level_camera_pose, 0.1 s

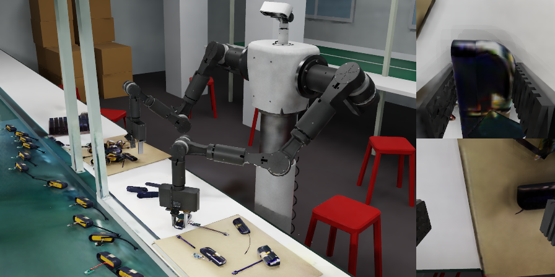R -340 784 2012, -1 100 0, -54 0 84, 80. L -104 857 1451, 0 100 0, -95 0 32, 37. Camera 872, 0 34 94, 100 0 0
R415696753499600500446500584080 L474714613500600500405500532037

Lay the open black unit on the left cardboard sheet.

L474711613500600500405500531000
